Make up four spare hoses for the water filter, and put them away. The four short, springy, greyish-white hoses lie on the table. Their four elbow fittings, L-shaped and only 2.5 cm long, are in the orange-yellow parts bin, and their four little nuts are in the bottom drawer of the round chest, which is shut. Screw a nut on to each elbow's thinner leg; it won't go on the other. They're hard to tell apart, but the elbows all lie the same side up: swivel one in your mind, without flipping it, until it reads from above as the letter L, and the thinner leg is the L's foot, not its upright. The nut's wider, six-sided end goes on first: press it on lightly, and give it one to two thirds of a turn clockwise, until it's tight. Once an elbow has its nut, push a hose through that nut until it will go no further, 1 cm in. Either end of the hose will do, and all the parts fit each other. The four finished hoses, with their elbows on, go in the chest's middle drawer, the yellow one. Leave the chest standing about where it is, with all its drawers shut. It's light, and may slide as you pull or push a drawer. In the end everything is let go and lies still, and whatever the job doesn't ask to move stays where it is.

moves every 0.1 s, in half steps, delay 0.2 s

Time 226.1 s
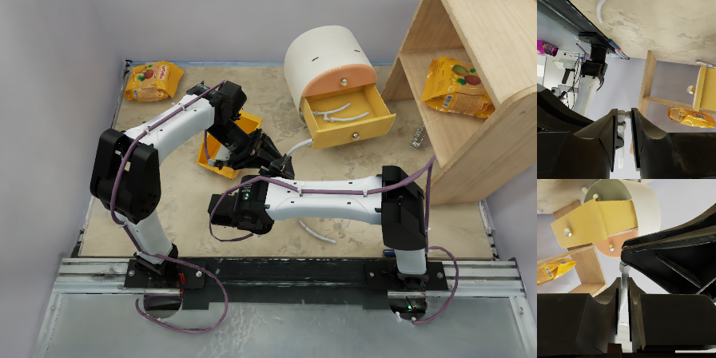C564 R507669346521555581411477539007 L504676347569565468527519595032

R507472506 L496506502
R507468506 L496506502
R512450508 L487524501505500511500
R519432509 L476542499509502516500
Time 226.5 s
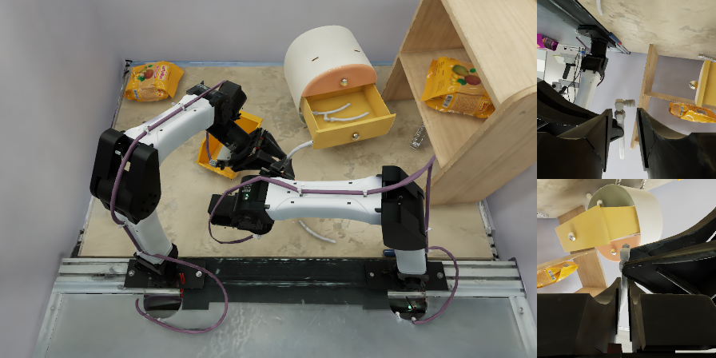C564 R507669346522555580411478539007 L504675347569565468527518595033

R535416522500506515494 L458558498517504532500
R551402533497514529494 L439574499524508548500
R573396552488524555494 L425582503533510560500
R593396568480534571494 L416584502536510567500
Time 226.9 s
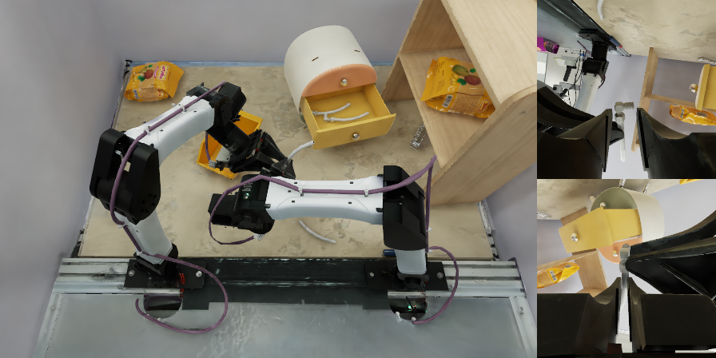C564 R509668346522560577412477543007 L503679347565569470527516595033

R599410582471534588494 L410588498537510574500
R591426590468528595494 L407590495536510576500
R572452607463518600494 L405590496538512575500
R555476618461508598494 L403590497538512575500
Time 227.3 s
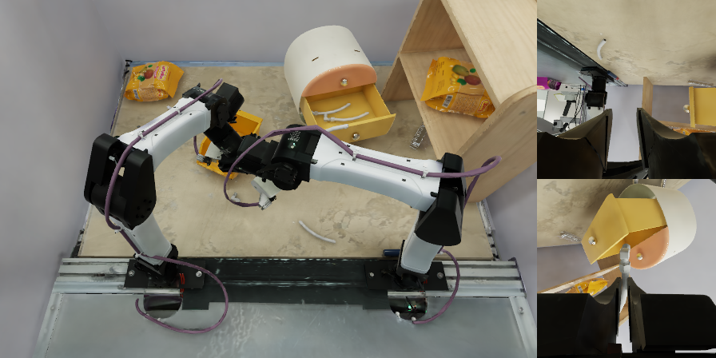C564 R525659358513578562438458566007 L494686348546587481526507596033

R533506633458500593494 L402586504542512576500
R513520642457492589494 L403582512546512574500
R489528630465488577494 L405578517548512573500
R474532621471486566494 L403574523549510573500
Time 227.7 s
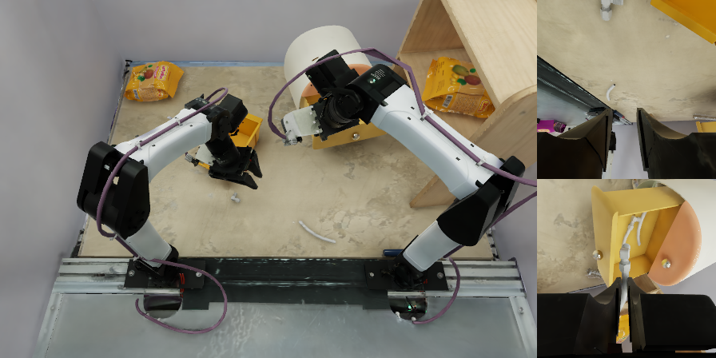C564 R540662376483590541472456585007 L485696345520598492531501595033

R467540572479484543494 L407574526548508569500
R468538537487486525494 L410572528545508566500
R476538514491488510494 L426566531534504557500
R487542510493492503494 L442560533526502548500
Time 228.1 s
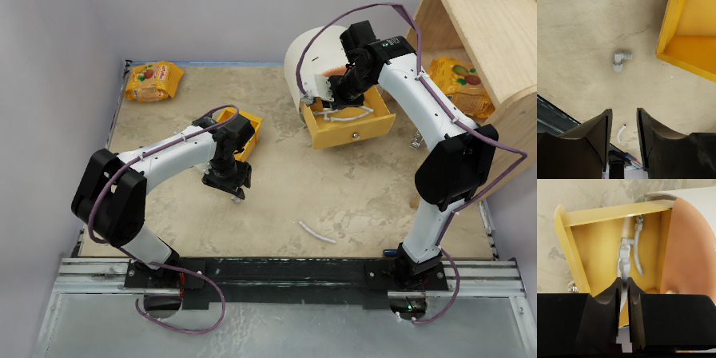C564 R540676390462590521482470594007 L476707343495600507539495592033

R496552512493494499494 L455544532519498535500
R501558513491496495494 L460536523514498529500
R501546517496496495494 L462524518513498525500
R500532522500496496494 L463518515510498524500
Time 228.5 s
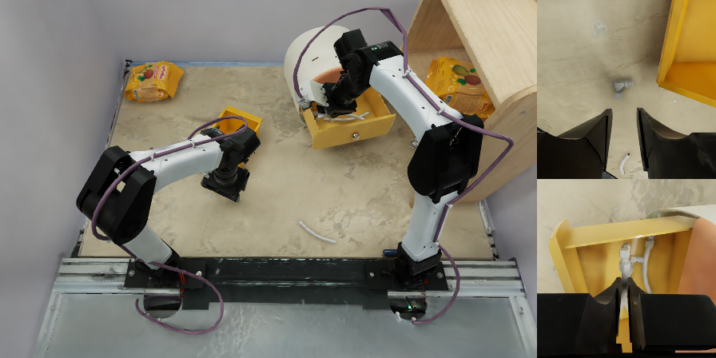C564 R538685390461591513480478595007 L473712345485598514541493591033

R501512519506496498494 L463518511510498524500
R502498516506496500494 L463518511508498525500
R503488514508496499494 L465516510507498523500
R503486514508496499494 L472510510508500518500
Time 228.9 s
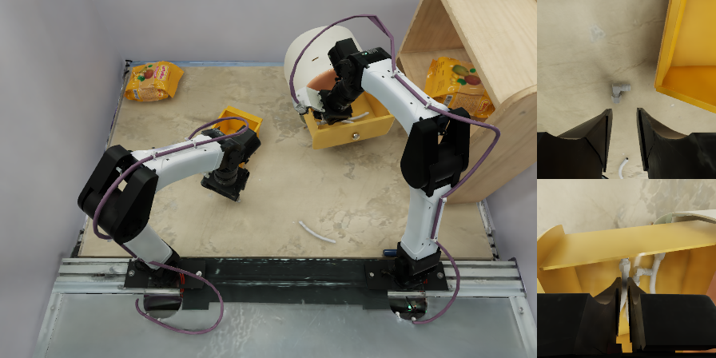C564 R537691391462592510480481596007 L472713346482597515541493591033

R503486514508496499494 L478502509507500512500
R503486514508496499494 L486498508506500508500
R503486514508498499494 L492496508504500505500
R503486512506498500494 L498496505
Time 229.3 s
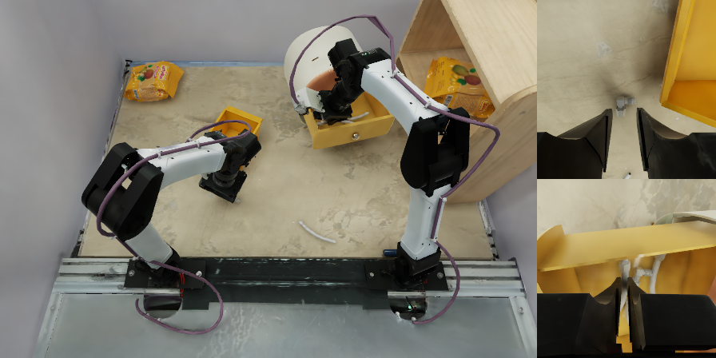C564 R537691391462592510479481596007 L469715347476595517541494591033

R502486510506500500494 L501496502
R501486508
R500488506 L504498500
R502490506 L504498500
